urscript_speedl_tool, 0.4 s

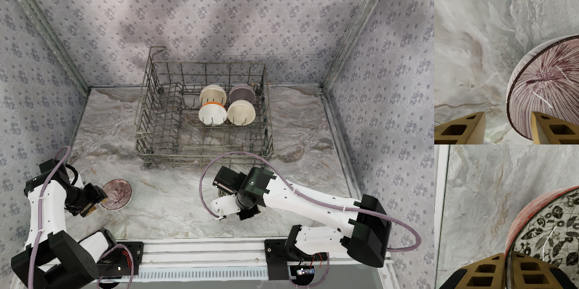R 73 794 243, -5 99 11, -31 -13 94, 3. L -408 823 259, 15 98 13, 72 -20 66, 34. Camera 902, -1 86 51, 100 1 0

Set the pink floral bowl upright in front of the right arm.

speedl(in_tool([-0.129, -0.025, 0.011, -0.02, -0.09, 0.43]), a=5) # right
rq_move(255) # right
speedl(in_tool([0.001, -0.001, -0.025, 0.00, 0.00, 0.00]), a=5) # left
rq_move(163) # left
